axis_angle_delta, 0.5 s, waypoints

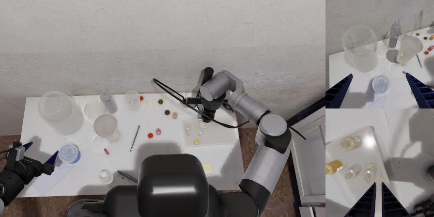R 406 -213 54, -15 9 -99, 95 -26 -17, 12. L 245 423 282, 77 -30 -56, -35 -94 2, 103. Camera 42 -5 1254, 33 -1 -94, -4 -100 0

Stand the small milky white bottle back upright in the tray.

right position: -0.3 -0.5 0.2; rotation: 0.85 -0.52 0.03 5.5; gripper: 0.0
